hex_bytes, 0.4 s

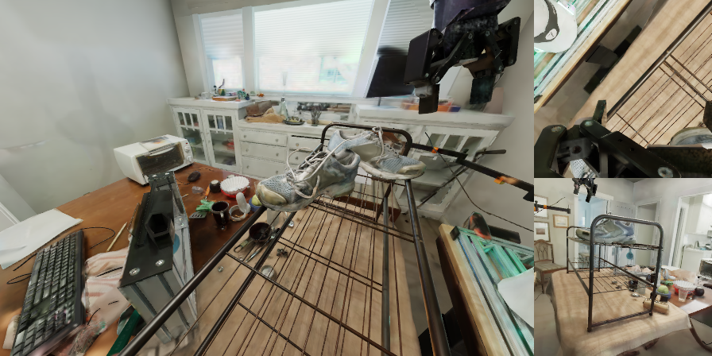R 289 44 278, 17 96 -24, -97 12 -18, 89. Camera 567, 0 51 86, 100 0 0

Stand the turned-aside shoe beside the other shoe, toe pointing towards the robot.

6C395E75A6BA840B50000
